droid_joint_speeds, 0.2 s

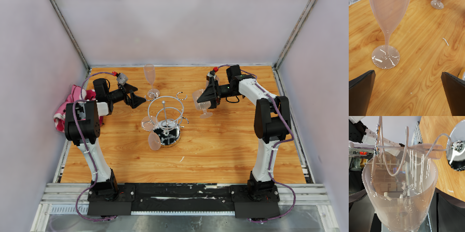R joints 9 116 87 -44 -83 8, 345 -80 200, -11 99 -11, 16 -9 -98, 67. L joints 7 114 59 33 63 9, 465 213 108, 53 -83 -16, -81 -55 20, 93. Camera -177 13 968, 51 2 -86, 0 -100 -2

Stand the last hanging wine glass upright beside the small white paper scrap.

[0.03, -0.10, -0.08, 0.15, 0.00, -1.08, 0.72, 0.08, -0.44, -0.11, -0.96, 0.15, 0.17, 0.00]
